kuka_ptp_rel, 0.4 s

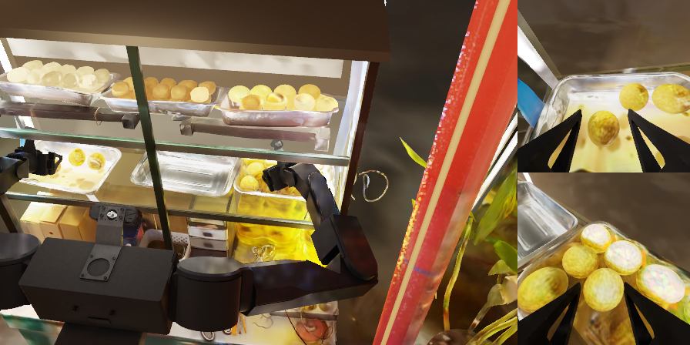R joints -51 50 47 -81 -67 19 46, 567 -262 36, 59 50 -63, 65 -76 0, 63. L joints 64 -73 -77 96 84 15 -17, 531 424 60, 87 -11 -49, -13 -99 -1, 67. Camera -482 -360 1036, 72 10 -69, 13 -99 0

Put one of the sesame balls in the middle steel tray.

R: PTP_REL {A1 -1.06, A2 -1.07, A3 0.81, A4 1.23, A5 0.04, A6 0.15, A7 1.63}
R: GRIP(62.7)
L: PTP_REL {A1 -6.85, A2 -8.29, A3 -2.03, A4 14.33, A5 -1.24, A6 2.28, A7 19.11}
L: GRIP(68.3)
